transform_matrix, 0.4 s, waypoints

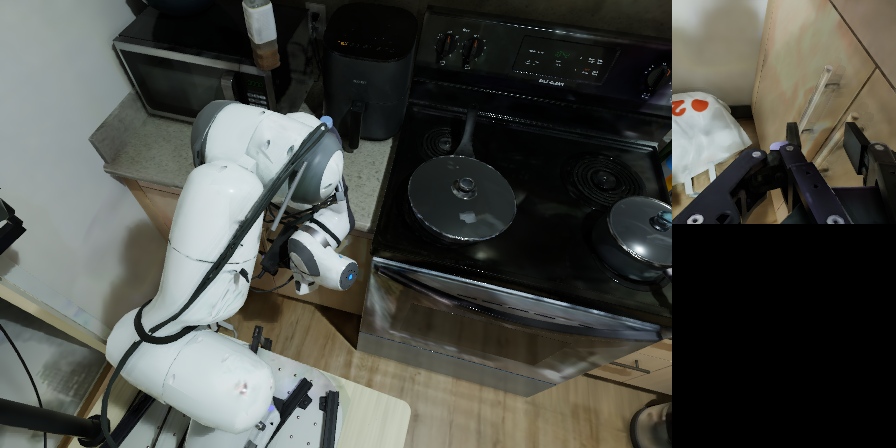R 414 132 -94, 27 82 -51, 96 -20 20, 39. Camera -63 -241 892, 52 17 -83, 32 -95 0
matrix: -0.066 0.959 0.274 0.414 0.542 -0.196 0.817 0.132 0.838 0.203 -0.507 -0.094; gripper: 0.039

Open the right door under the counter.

matrix: 0.220 0.796 0.565 0.454 0.364 -0.604 0.709 0.150 0.905 0.050 -0.422 -0.191; gripper: 0.031
